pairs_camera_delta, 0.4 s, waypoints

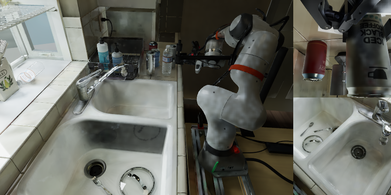R 174 -274 1350, -95 -12 30, -31 57 -76, 57. Camera 657, 0 -80 -60

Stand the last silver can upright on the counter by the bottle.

position x=-1 y=+0 z=+3 rotation rx=-0.3 ry=-0.1 rz=-0.5 grip=-1
